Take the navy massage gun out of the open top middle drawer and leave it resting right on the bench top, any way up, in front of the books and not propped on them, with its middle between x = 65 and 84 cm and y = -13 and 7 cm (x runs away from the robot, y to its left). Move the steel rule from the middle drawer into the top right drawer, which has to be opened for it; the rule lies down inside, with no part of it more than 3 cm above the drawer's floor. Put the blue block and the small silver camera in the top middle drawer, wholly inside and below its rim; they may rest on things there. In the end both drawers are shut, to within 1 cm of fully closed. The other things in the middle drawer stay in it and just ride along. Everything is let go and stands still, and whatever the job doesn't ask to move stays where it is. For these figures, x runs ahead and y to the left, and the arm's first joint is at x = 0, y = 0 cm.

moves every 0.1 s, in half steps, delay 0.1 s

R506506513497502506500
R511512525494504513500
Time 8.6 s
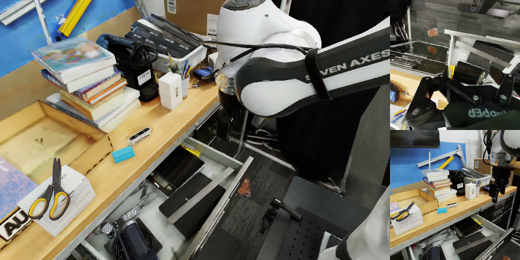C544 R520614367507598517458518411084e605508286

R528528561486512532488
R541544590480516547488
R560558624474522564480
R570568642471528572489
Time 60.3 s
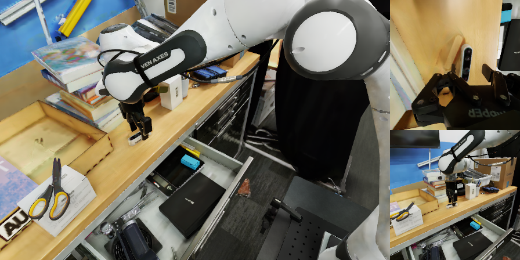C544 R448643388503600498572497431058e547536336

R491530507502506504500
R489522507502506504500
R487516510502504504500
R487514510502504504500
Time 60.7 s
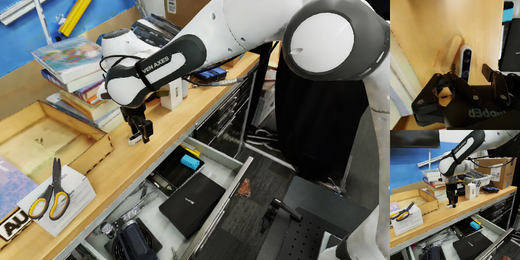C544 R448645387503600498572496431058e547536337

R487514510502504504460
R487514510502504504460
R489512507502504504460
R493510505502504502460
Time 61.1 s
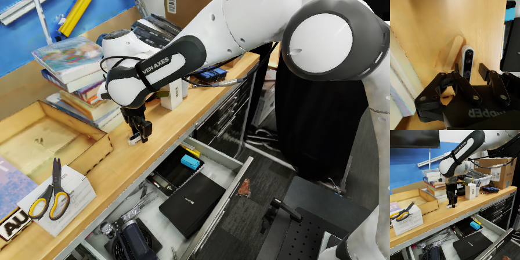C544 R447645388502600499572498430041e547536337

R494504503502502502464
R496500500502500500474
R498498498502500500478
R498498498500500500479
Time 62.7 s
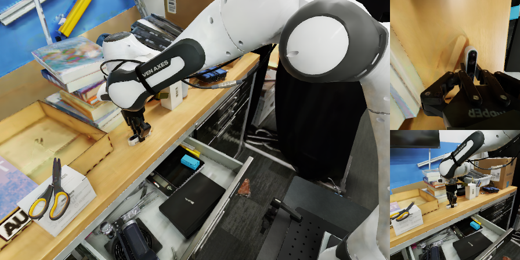C544 R446646389501600500571499430021e546536337

R517424490500512500490
R539430477498534498490
R560446462496554499490
R585468451496572499490
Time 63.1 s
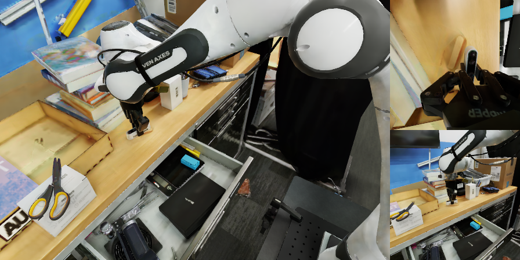C544 R447639389500600501564501423021e548533334

R602484443496584499490
R607490440498592500490
R611490438498596500490
R611488436500596500490
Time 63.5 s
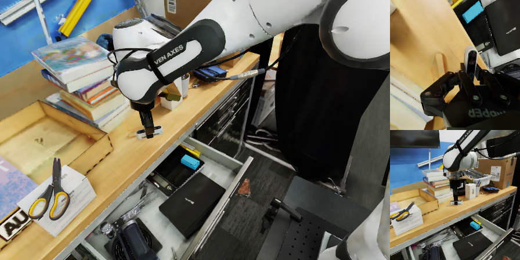C544 R460637382502600499521499402021e556524327

R609488436500598502490
R603490437500594502490
R599494439500592504490
R584514447500578504490
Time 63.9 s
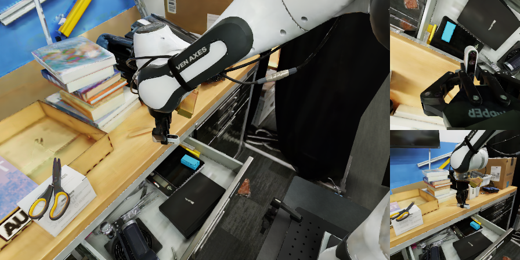C544 R474637376502600499473499404021e563517319

R569532455500566504490
R539578471498544502490
R512616484498526502490
R492646499498514502490
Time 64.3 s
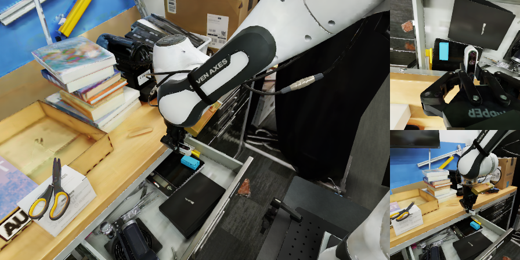C544 R482645371500600499448500415021e565515318

R477664509498506500490
R473652513
R472632516
R472596516
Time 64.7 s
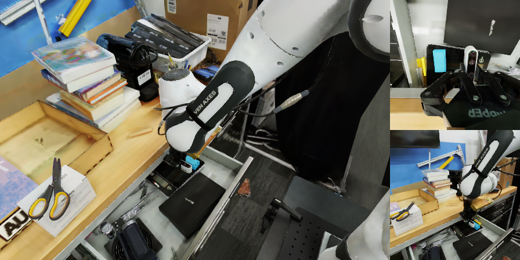C544 R482664371500600498445498416021e558521324

R474566515
R477544513
R481534510
R485522508
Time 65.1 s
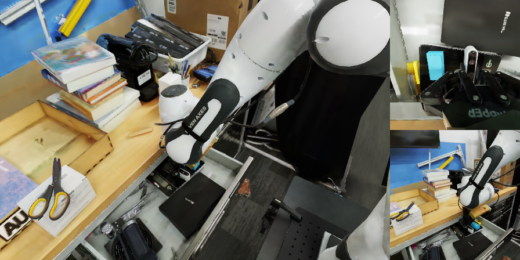C544 R480675373500600498445498416021e551527330

R487514506
R487510506
R489506505
R490506503502498500525
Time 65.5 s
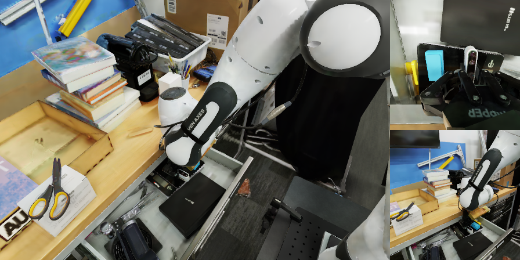C544 R479676373500600498446499416021e550529331

R494504501500500500525
R496504500500500500525
R500502498500500500517
R502502498500500500508
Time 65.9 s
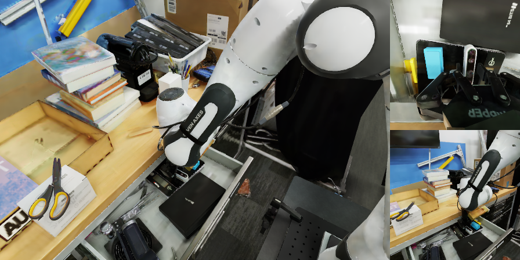C544 R478677374500600499446499416047e550529331

hold
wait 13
R500484500
R500470500
R501432496
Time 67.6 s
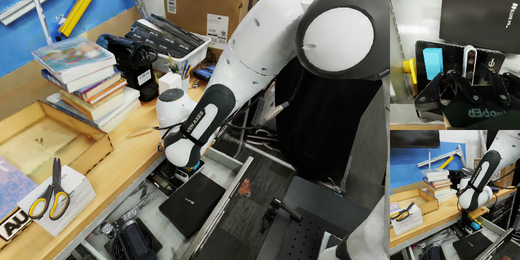C544 R478677373500600499446499416047e550529331

R503398490
R498392456498508498500
R494400422498514498500
R484428375496522497507
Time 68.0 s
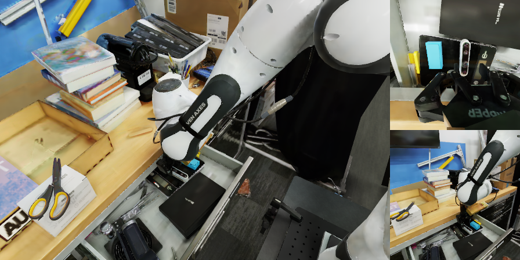C544 R475665371499600501444500417047e553524326

R476456340496528497507
R469474318494530497510
R467482315494532497505
R468482323496534499508
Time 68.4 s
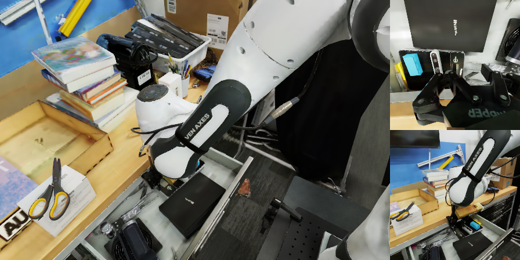C544 R470661350499600500435500424057e554520318

R466480329496534499500
R468482341498534498507
R467484349498532498500
R473502378500526496505
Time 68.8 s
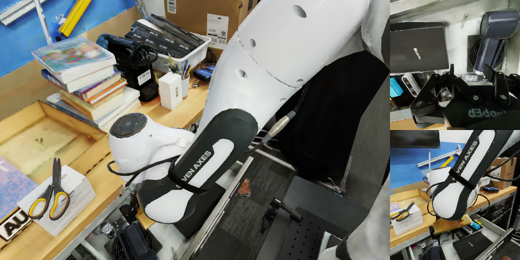C544 R463660323498600499424498435065e552519310

R478518404500518496500
R483528444500512496500
R484534472500506496500
R485526494
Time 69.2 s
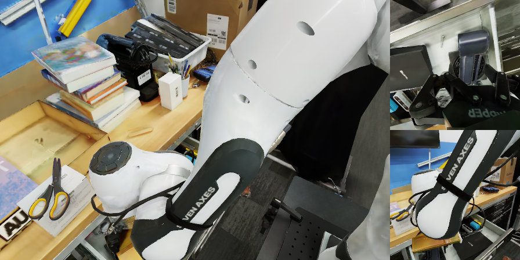C544 R461662306499600499418499442068e550519305

R484518504
R485508506
R485504508
R485502508
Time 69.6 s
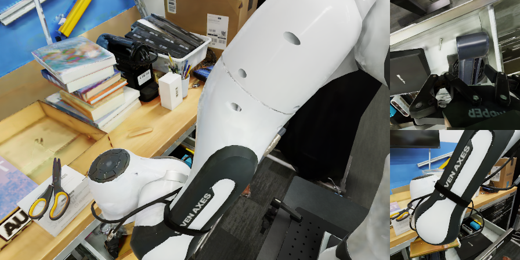C544 R460664306500600498418499443068e548521305

R487502508
R491502505
R494504503
hold
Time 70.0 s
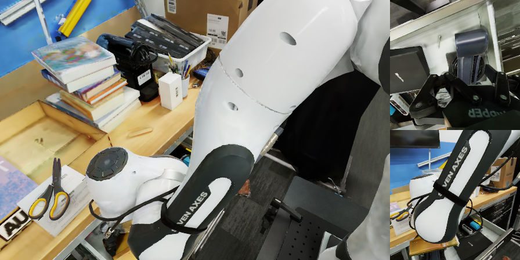C544 R459664307499600499418498443068e547521306

hold
hold
R504496500
R504496501
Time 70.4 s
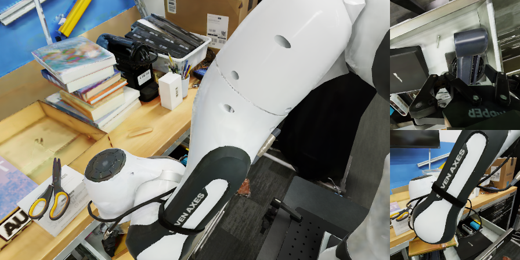C544 R458665306500600499418499443068e546522306

R504496501
R502496502
R502496500
R502496500
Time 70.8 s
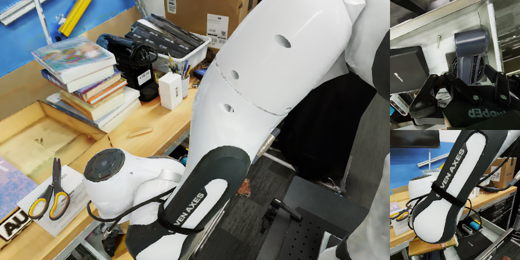C544 R458665307500600499418499443068e546522306

hold
R497508506
R490518513
R486532518
R482546518
R483556512
R485560506
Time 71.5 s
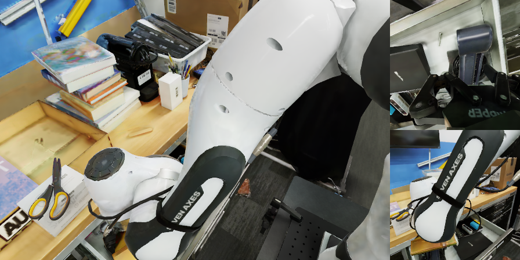C544 R458668309501600499418501443068e544524307

R484560500
R484560498
R483554496
R485548496
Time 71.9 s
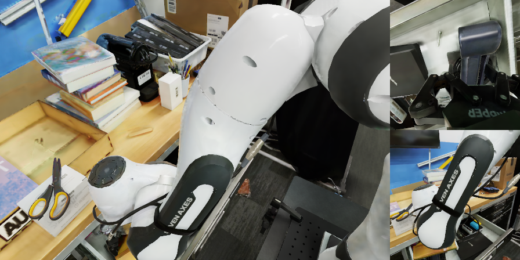C544 R458674310502600499418501443068e540527308

R486534498
R486524498
R486514498
R488510498
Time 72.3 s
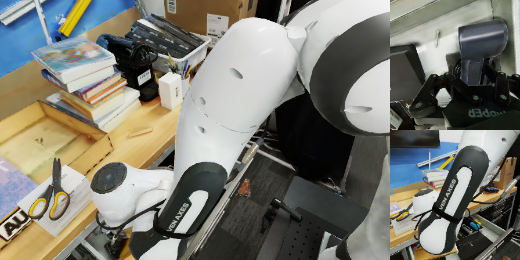C544 R458678310502600499418501442068e538529308

R488510498501502506460
R490510497500502504460
R492510499499502504460
R496508499498500502460
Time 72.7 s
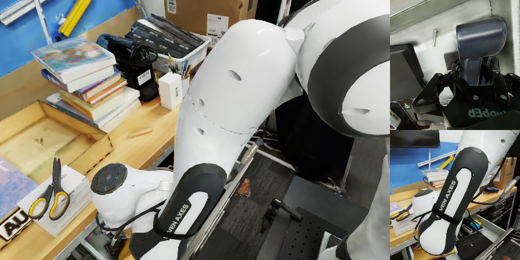C544 R457678309500600499418500443050e537530308

R498506500500500500460
R498506500500500500460
R498506500500500500460
R498506500
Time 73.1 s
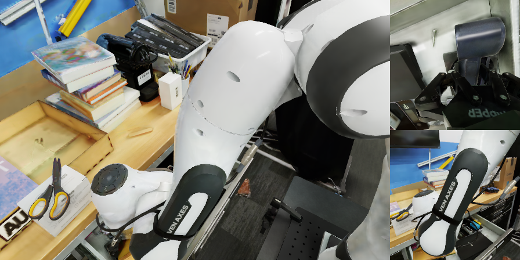C544 R456678309500600499418500443045e538529308

R498506500
R498506500
R498506500
R498506500
R498506500
R498506500
R498506500
R498506500
R498506500
R498506500
R498506500
R498506500
R498506500
R498506500
R498506500
R498506500
R498490500
R498474500
R498436500
R500398502
R505348507
R515306510
R526276515
R539262519
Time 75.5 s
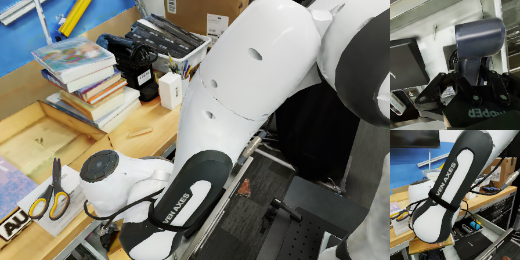C544 R453662312500600501417500444045e546523306

R552288546
R561318569496496499490
R570370610494496499490
R574412640494496499490
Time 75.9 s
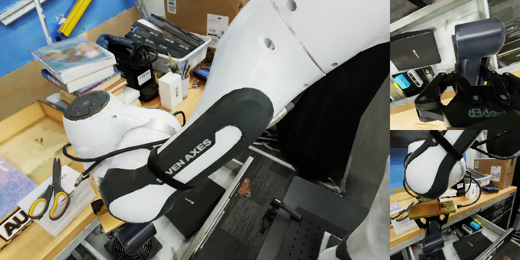C544 R457637322499600502417500444045e559514304

R567444661494496499490
R553458667494496499490
R527462664492494499490
R496462660492492501490
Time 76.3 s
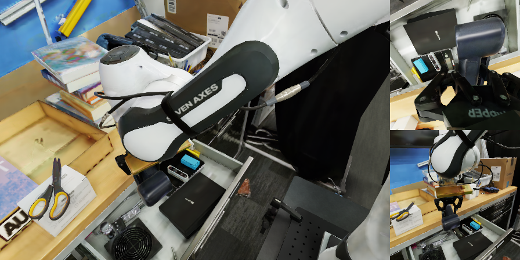C544 R464633347500600503417502445045e563513308

R461468656490492501490
R439474655490492501490
R424480651490492499490
R418482649490492501490
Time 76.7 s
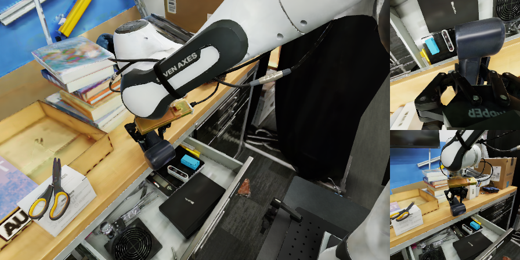C544 R461632377500600503417502444045e556520318

R422486631490492501490
R428488614488492501490
R446502571488492501490
R460514535488494503490
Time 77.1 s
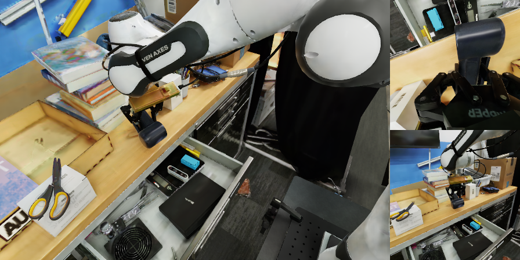C544 R453636397502600503418503443045e546530328

R472514505488494503490
R483508490488494503490
R488496485491494505490
R492496483491496505490
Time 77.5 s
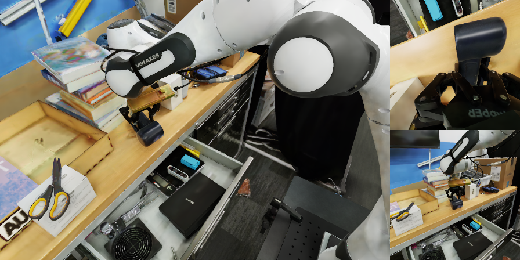C544 R450641400502600503418503443045e542536331

R492496483491496505490
R492494483491496505490
R492494481491496505490
R492492481491496505490
R492492481491496505527
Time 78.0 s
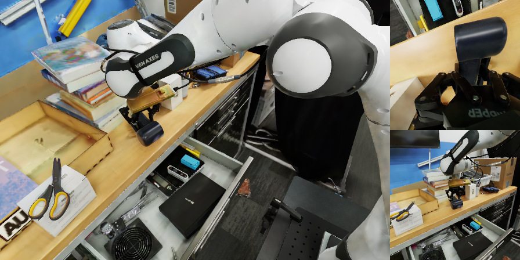C544 R450641400502600503418503442045e542536332

R492492481491496505527
R494492483493496505527
R497492488494496503520
R501490496496498502511
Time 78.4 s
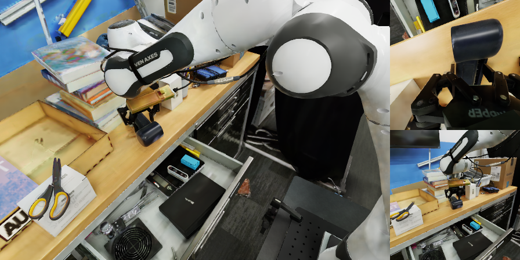C544 R449642398500600500419500441065e542536332

R504492500
R506492501
R508492501
R506494497
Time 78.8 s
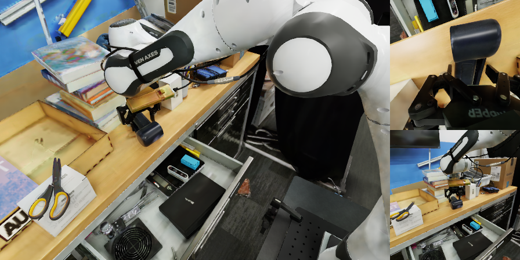C544 R449641398499600499419498441071e542536332

R505494495
R505496495
R505498495
R505500495
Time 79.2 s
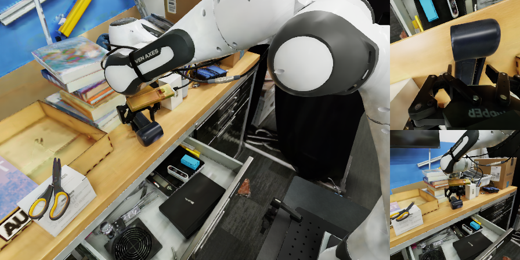C544 R449640398499600499419498441071e542536332

R506500497
R506502497
R504502498
R504502498
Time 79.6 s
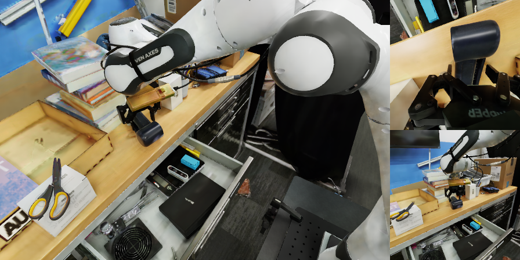C544 R449640398499600498419498441071e543536332

hold
hold
hold
hold
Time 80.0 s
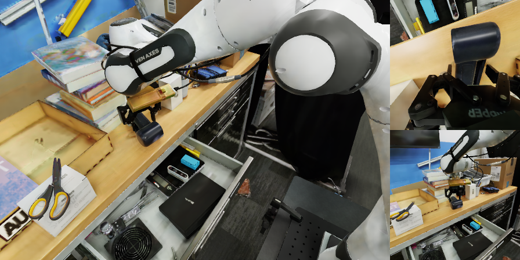C544 R450641397500600498419498441071e543535332

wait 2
R498484502
R500468502
R504434500
R510406497
R542412485
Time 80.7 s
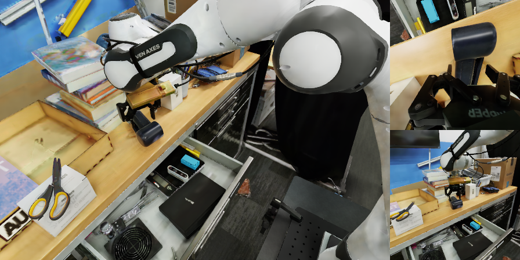C544 R450634398499600499419498441071e545533330

R569428475
R618464457
R658492444
R681508435
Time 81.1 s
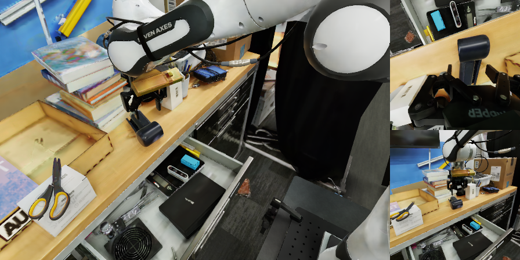C544 R461626394500600498419499442071e554524325

R693514429500496502500
R694522425502492504500
R690528424502488504500
R684538424503484506500
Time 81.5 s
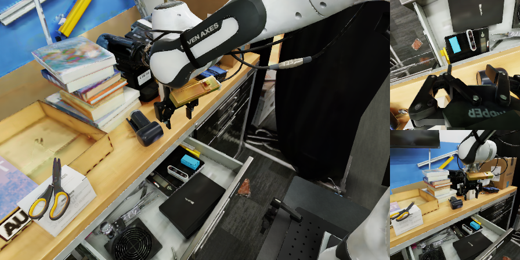C544 R485629386502600498420500440071e567514316

R678546427503482506500
R671556434503478508507
R666564439503474508507
R660570444505470507508
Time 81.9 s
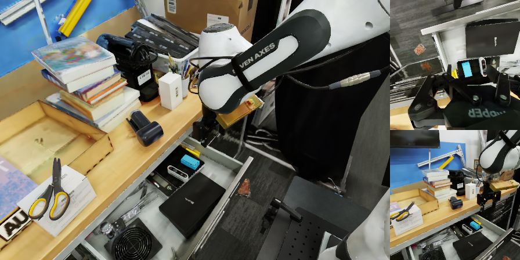C544 R516640374502600497426500432079e583508305

R655574446505468507500
R643582454507468507505
R634588461509468507500
R592600480509474507500
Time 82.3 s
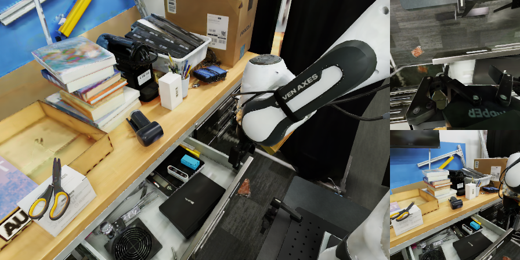C544 R536652365500600497435498424083e590507301

R552612499509482505500
R513604521506488503500
R488598534504492501500
R471576542504494500500
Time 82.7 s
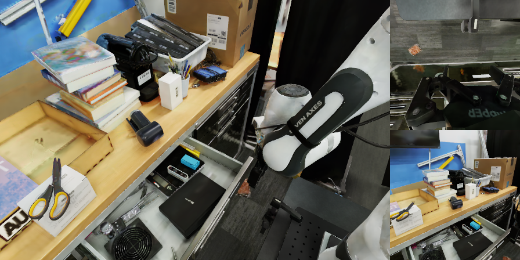C544 R547668360496600499441497419084e585508307

R462554549504494498500
R454534550504496498500
R450518553
R448510551
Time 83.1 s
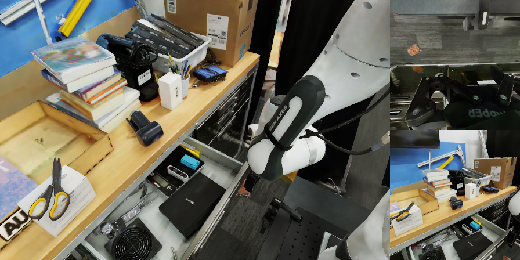C544 R545674362498600499442498418084e576511315

R446508549
R440506552
R432508555502500502500
R419508563507500507500
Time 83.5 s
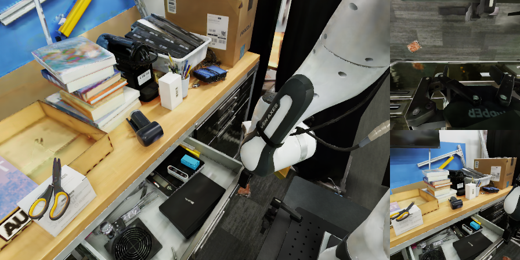C544 R540674367497600501443499418084e573512317

R406510568510502513500
R390506584514500518500
R379504596517500522500
R376504600519500524500
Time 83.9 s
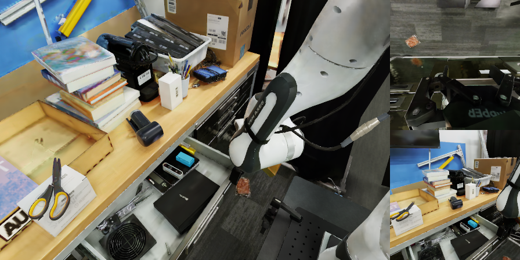C544 R533674371493600503443498418084e570514320

R376504602519500524500
R376504602517500524500
R378506600517500526500
R378506600517502526500
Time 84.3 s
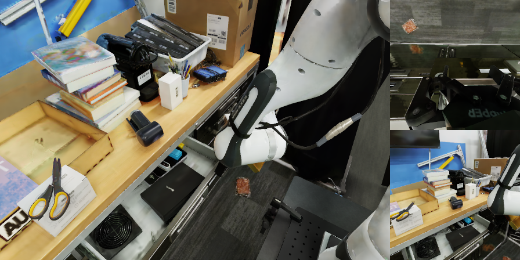C544 R520674379483598510444499417084e567518327

R379506600517502526500
R379506600517502526500
R378506600518502528500
R379504600518502528500
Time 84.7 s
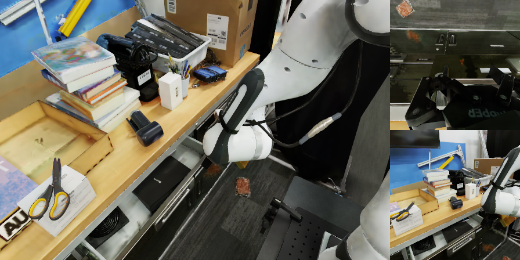C544 R506674389473594518444500417084e566524337

R379504600518502528500
R393504592515502524500
R404504583511502521500
R418504573508502515500
